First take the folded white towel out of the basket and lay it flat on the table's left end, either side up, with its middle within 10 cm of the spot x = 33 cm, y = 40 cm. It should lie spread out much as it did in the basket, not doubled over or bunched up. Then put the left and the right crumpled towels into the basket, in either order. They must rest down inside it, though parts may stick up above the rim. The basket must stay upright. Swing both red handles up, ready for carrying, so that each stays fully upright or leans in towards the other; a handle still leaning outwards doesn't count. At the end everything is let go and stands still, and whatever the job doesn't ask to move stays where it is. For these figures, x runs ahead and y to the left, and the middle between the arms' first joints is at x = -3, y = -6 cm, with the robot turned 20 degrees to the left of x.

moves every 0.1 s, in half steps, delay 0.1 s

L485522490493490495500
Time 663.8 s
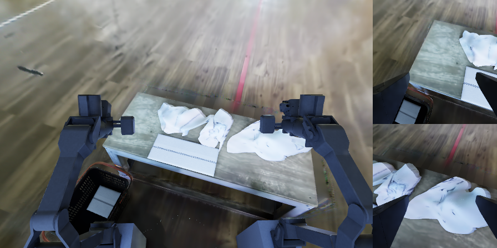C551 R586643369495567574600501506087 L434644363499568574600498503087

L472544480487480490500
L458568468480468485488
L449580461474460482488
L440592453471454478489
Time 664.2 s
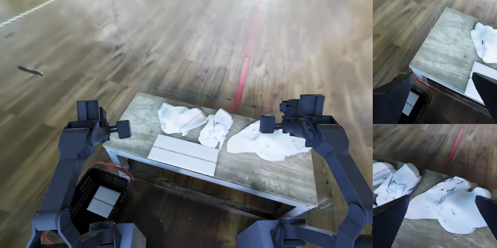C551 R586643369495567574600501506086 L428654358493575565598492520073

L438596453471454478500
L438598453471454478489
L438598453471454478500
L440596453469454478488
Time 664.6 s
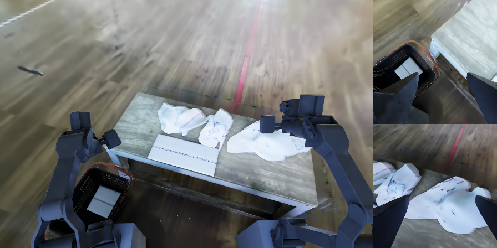C551 R586643369495567574600501506086 L415673348486588545584486553059

L440598453469452478500
L440596453471454478488
L440596453471454478500
L442592456471454478488
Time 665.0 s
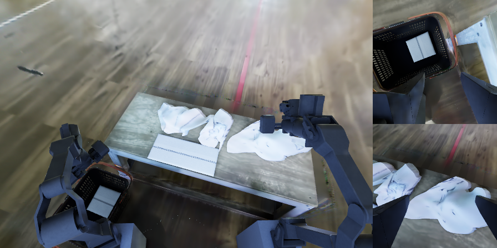C551 R586643369495567574600501506086 L405690339489597523562489578047

L444590456472456480500
L454572465478464483492
L463558475482472485500
L481528489491486493500
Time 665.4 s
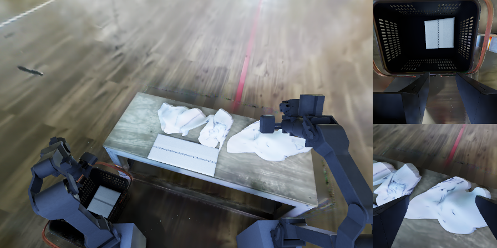C551 R586643369495567574600501506086 L394709330500600500533500594030

L494508497
hold
hold
hold
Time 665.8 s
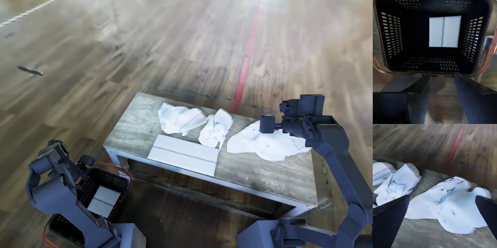C551 R586643369495567574600501506086 L392711329502600497529502596030

hold
L499528496
L498558488
L497594477500502500500
L495612475
L496624473500504500500
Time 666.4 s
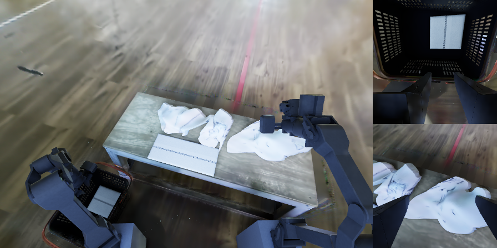C551 R586643369495567574600501506086 L392724326502600498530502595030

L496626473
L498628473500504500500
L497628477
L498630484
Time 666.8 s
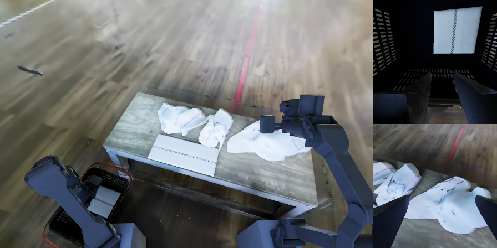C551 R586643369495567574600501506086 L391749320502600498532501595030

L497630490
L496626497
L500620498
L500604500
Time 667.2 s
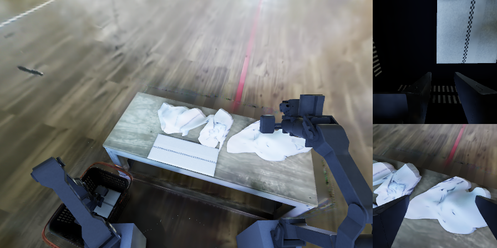C551 R586643369495567574600501506086 L392772318502600498532501595030

L500590500
L500564500
L500548500
L498524500
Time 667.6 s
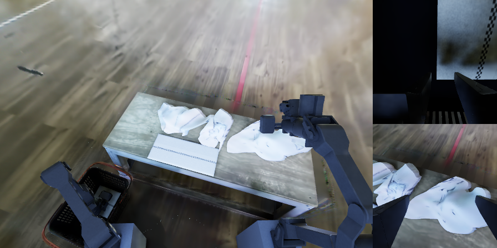C551 R586643369495567574600501506086 L392791318502600498532501595030

L500508500
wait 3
L500504498
L503506496
L503508496
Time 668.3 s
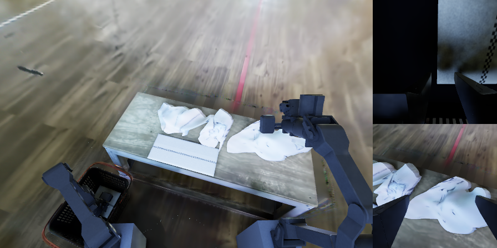C551 R586643369495567574600501506086 L392793318502600498532501595030

L503506496
L500506498
L501508496
L503510496
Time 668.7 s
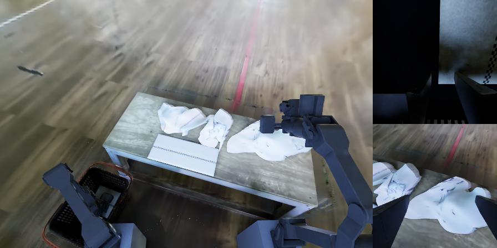C551 R586643369495567574600501506086 L392795317502600498532501595030

L502506498
L502506498
L503508496
L503508496
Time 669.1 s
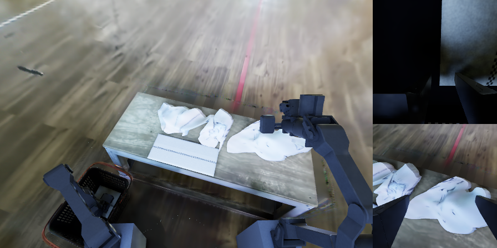C551 R586643369495567574600501506086 L393796317502600498532501595030

L503506496
L500500500
L500500500
hold
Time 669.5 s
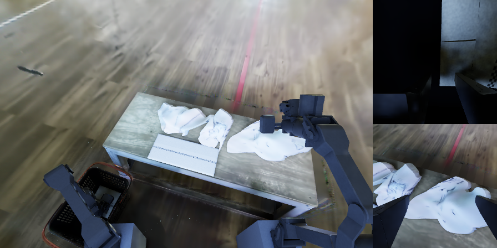C551 R586643369495567574600501506086 L393797316502600498532501595030

hold
L500500500500500500470
L500500498500500500470
L500500500500500500484
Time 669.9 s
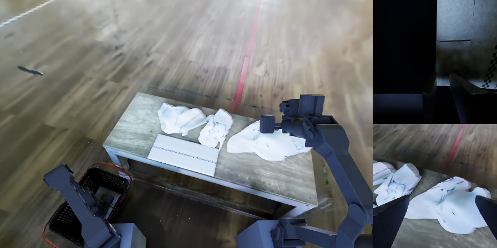C551 R586643369495567574600501506086 L393797317502600498532501595011

L500500502500500500494
L502500500500500500494
L500500498500500500494
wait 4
L497480506498504498494
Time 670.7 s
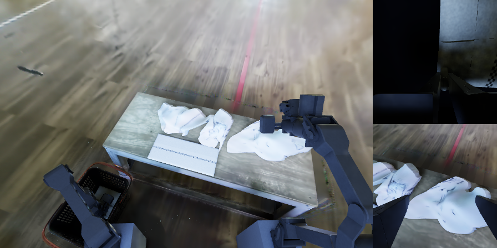C551 R586643369495567574600501506086 L392797316502600498532501595007

L496460512495506495494
L491432521493512493494
L491416523489516490494
L490406525489526490494
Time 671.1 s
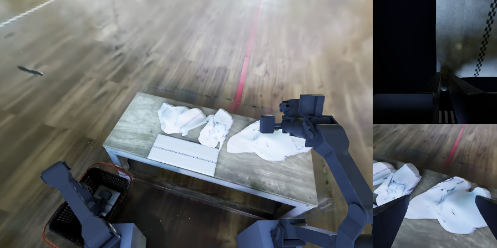C551 R586643369495567574600501506086 L391787320505600495538503593007

L494402525487534492494
L496404526488548496494
L501406524490556501494
L503410523493566505494
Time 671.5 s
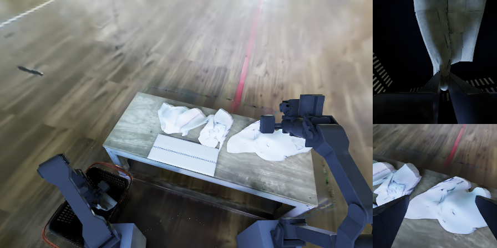C551 R586643369495567574600501506086 L390771324508599486556507582007

L505414519493570505494
L506422515497574508494
L504424515499574508494
L505430511503574510494
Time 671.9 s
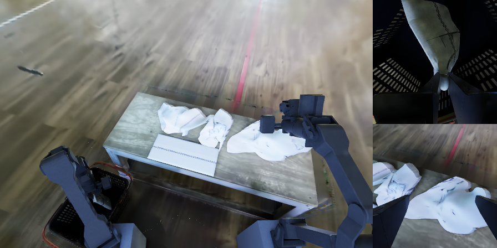C551 R586643369495567574600501506086 L390754328497598481588511546007

L504432513505574511494
L507436505502572512494
L505434511502574514494
L505434509498572516494
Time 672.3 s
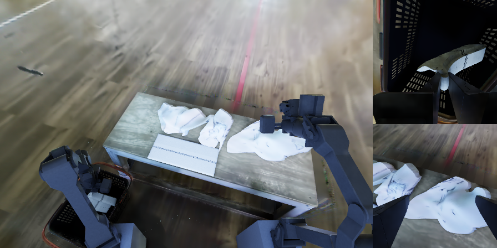C551 R586643369495567574600501506086 L390740330484598489599516497007

L505432509498572518494
L507432507495572520494
L507432507495572520494
L509424509495570524494
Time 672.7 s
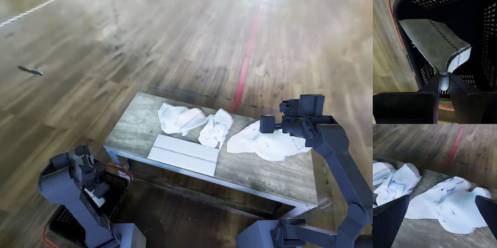C551 R586643369495567574600501506086 L391727332471596501582526450007

L515418508494568525494
L521410509496568528494
L523404507498568528494
L527396506500568532494
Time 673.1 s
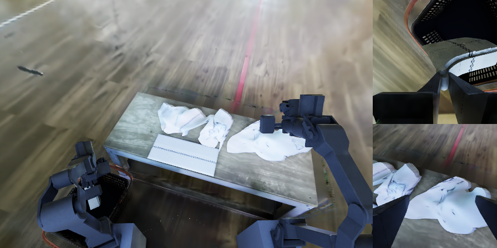C551 R586643369495567574600501506086 L394708335459589518538535414007

L533390509501566535494
L533388509501564538494
L533388509501562538494
L536394517501558536494
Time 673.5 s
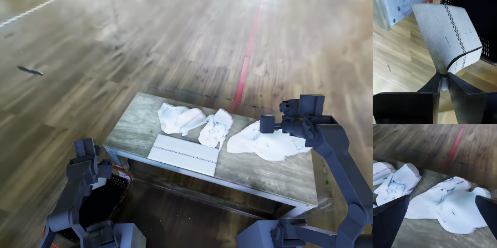C551 R586643369495567574600501506086 L400687337453578540487539409007

L541400524501554535494
L549418539502546527494
L554432550503542521494
L560450563504534513494
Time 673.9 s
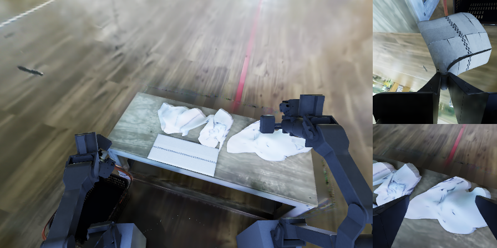C551 R586643369495567574600501506086 L409669344456568558447533421007

L565462574505530505494
L564472579504526501494
L561476583504522501494
L557486583500520500494
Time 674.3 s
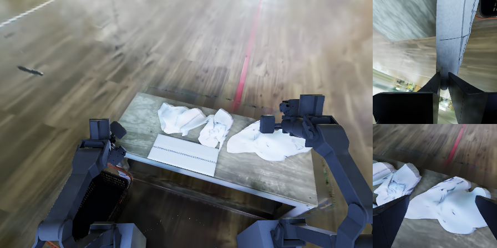C551 R586643369495567574600501506086 L421662359466565568432533435007

L551492584500516500494
L541502582498514502494
L535506584498512502494
L529514585494510499494
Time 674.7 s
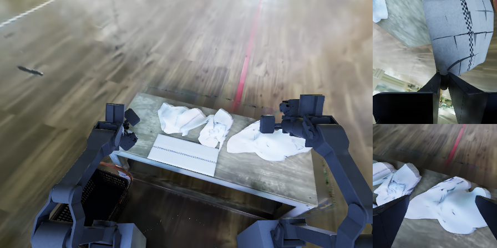C551 R586643369495567574600501506086 L431662376473566571424531443007

L527520582492510499494
L523528580490510501494
L524534578488510500494
L520542573486510498494
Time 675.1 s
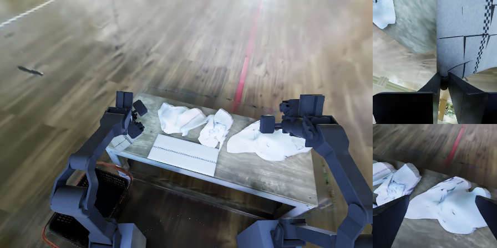C551 R586643369495567574600501506086 L436667392478570568421528446007

L519548569484510498494
L520552561484510496494
L518554557482510496494
L515558551480510495494
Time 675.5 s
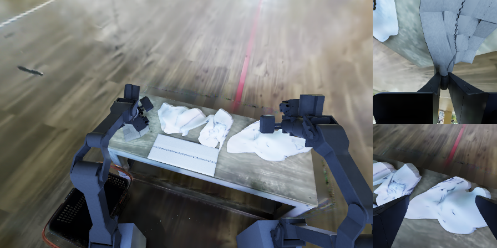C551 R586643369495567574600501506086 L440677405484578561418524448007

L514560546480510495494
L511564538481510493494
L511564534479512491494
L508564527479512491494
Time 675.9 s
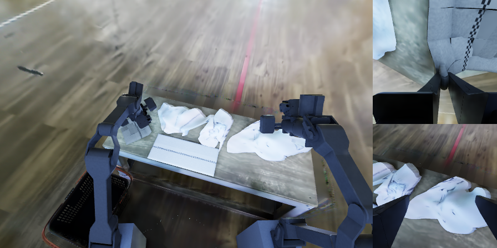C551 R586643369495567574600501506086 L442688413490585552416520450007

L509562521481510489494
L508548515485508490494
L505536511489506492494
L505516505495506495494
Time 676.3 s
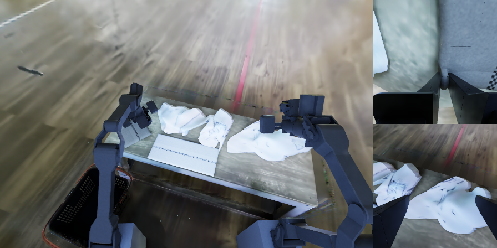C551 R586643369495567574600501506086 L444702417500592540414520454007

L502506502
hold
hold
hold
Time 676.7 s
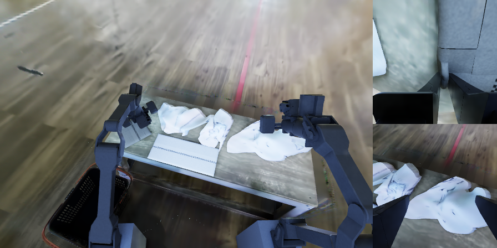C551 R586643369495567574600501506086 L444703418502592539413521455007

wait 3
L498500500500500500520
L500500498500500500520
L500500498500498500517
hold
hold
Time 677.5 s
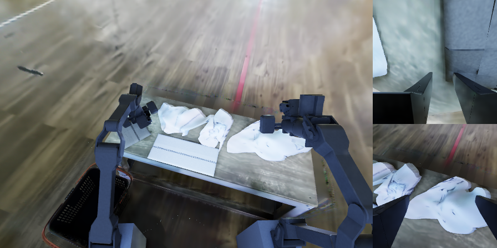C551 R586643369495567574600501506086 L444703417502592539413521455026

hold
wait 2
L500480500502494498500
L500460502505488495500
L506440501508476487500
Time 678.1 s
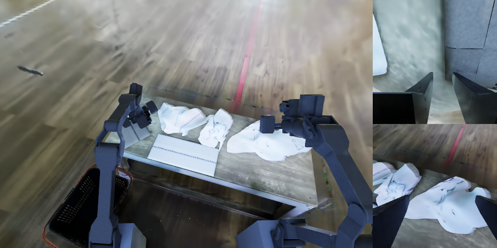C551 R586643369495567574600501506086 L444702417502592539415522453025

L514426504511468479500
L525428506512460471500
L532434504512456469500
L544448504511452463500
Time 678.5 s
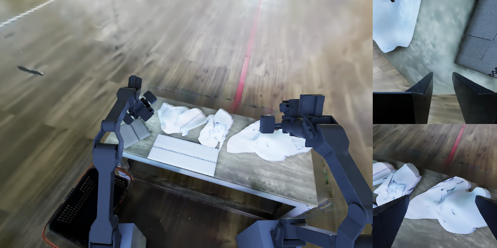C551 R586643369495567574600501506086 L446690418504589545429534438025

L552456505512450459500
L555464508510448455500
L556466506509448453500
R507518509488506502493 L558468506507450450500
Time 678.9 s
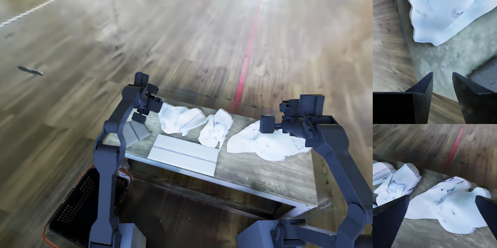C551 R586643369495567574600501506086 L457681420509583554472555421025

R514534518477512505493 L558470506507452448500
R522554527465518505482 L560476506503452448505
R528564534456522508490 L564484507501454448505
R531574539450524509480 L564492505495454447500
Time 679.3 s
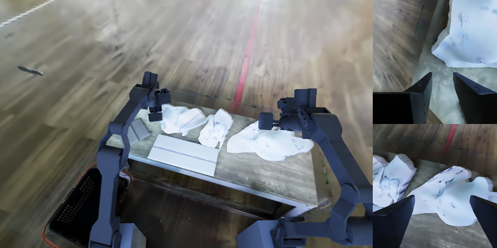C551 R589651373498579561600504497065 L469676421515577562520559421028

R531576541450526509493 L566500505493454447500
R531576539451526507478 L568506507491454446500
R529576536451524507493 L570510508489456448500
R524572530456520508485 L564518507485458449500
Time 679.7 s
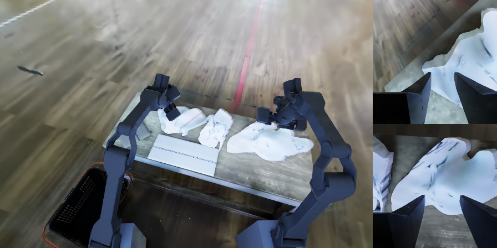C551 R595667381501595530597506478037 L482677422521574564563540433030

R519568525463516507500 L558520506485458449500
R510566514469510504495 L548524505486460456500
R503562505475504503505 L540528503485464462500
R502550502482502501500 L524526501487474474500
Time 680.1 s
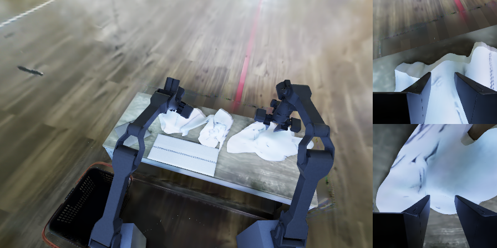C551 R599681384499600505595502468031 L493683423525574563588510454030

R502538500488500500500 L510526501490482483500
R500520500 L502512500495492493500
R500506500
L502496502
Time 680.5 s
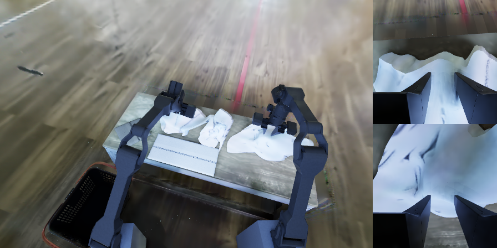C551 R599688384499600497594500467030 L495687423525575561593499464030

L502496500
L502494500
hold
hold
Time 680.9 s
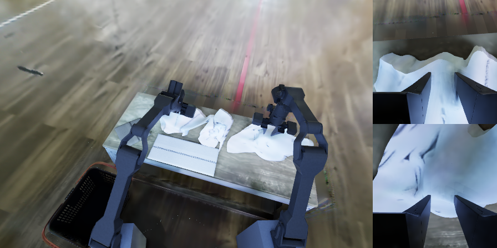C551 R599688384499600497594500467030 L495687423525575561593499464030

hold
hold
hold
hold
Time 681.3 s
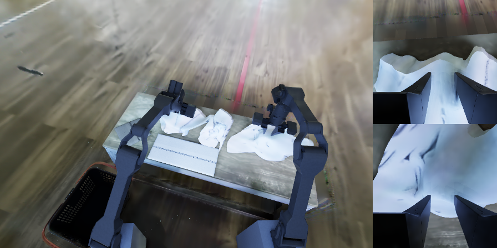C551 R599688384499600497594500467030 L495687423525575561593499464030

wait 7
R500504500 L500504500
R500508500 L500506502
R500510500 L502508502
R500510498 L500510502
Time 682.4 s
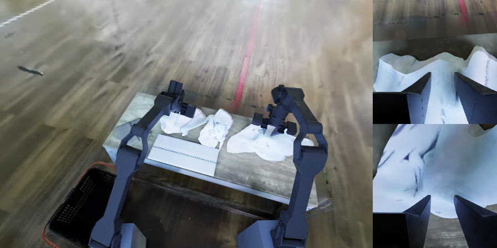C551 R599688384499600497594500467030 L495687423525575561593499464030

R500508500 L502508500
R500508500 L500508502
R500508500 L500510502
R498510498 L500508502
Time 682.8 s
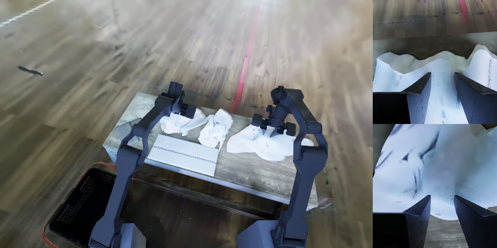C551 R599690384499600497594500467030 L496689423525575561593499464030

R500510500 L502508502
R502508500 L502510502
R500510500 L502510502
R498510498 L500510502
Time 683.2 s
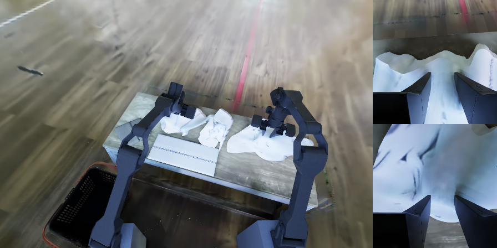C551 R599692384499600498594500467030 L496690424525575562593499464030

R500510498 L502514500
R500508500 L502514500
R500500500 L500500500500500500500
R500500500 L500500500
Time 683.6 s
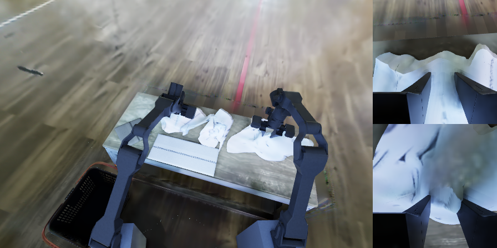C551 R599693384499600498594501467030 L496690424525574563593499464030

hold
L500504500
R500506500
R500510500 L498504500
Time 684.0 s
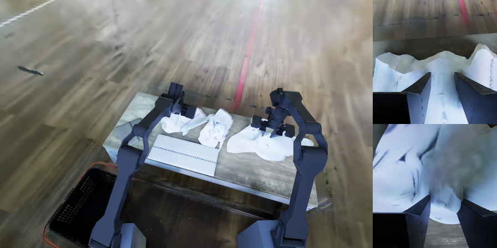C551 R599693384499600498594500467030 L496690425525574563593499464030

R500510500
R500500500 L500500500
R500500500
hold
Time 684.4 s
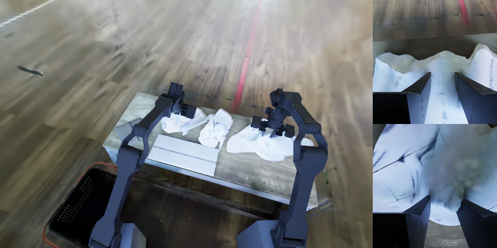C551 R599693384499600498594500467030 L496690425525574562593499464030

hold
R500502500500500500470 L500500500500500500470
R500502500502500500470 L500500500500500500470
R500502498500500500483 L500500500500500500485
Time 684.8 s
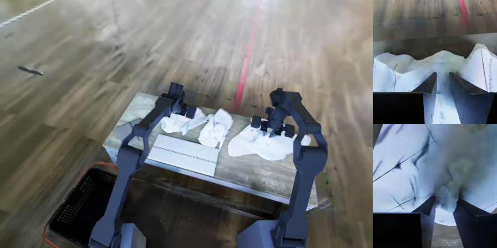C551 R599693384499600498594500467017 L496690424525574562593499464015

R500500500500500500493
R500500500500500500493
R500502500500500500493
hold
